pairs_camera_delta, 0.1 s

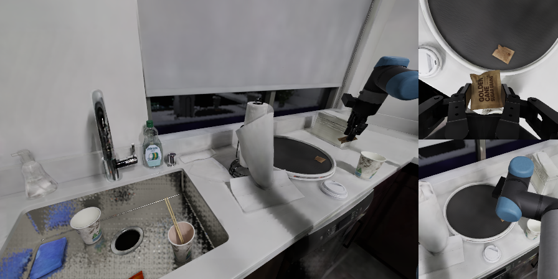R 606 -22 725, -2 82 58, 42 -52 75, 42. Camera 465, 4 -91 -42

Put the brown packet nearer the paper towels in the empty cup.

position x=+112 y=+24 z=+3 rotation rx=-10.7 ry=-5.9 rz=-21.9 grip=-1
